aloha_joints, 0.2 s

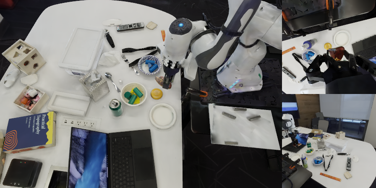R joints 54 -4 -43 -167 -10 163 34, 326 84 231, -1 0 -100, 23 97 0, 64. Camera 416 544 994, 4 -45 -89, -100 -8 0
[0.943, -0.072, -0.750, -2.914, -0.181, 2.850, 0.588, 0.73]

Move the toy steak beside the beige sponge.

[0.867, -0.090, -0.814, -2.911, -0.240, 2.847, 0.500, 0.27]
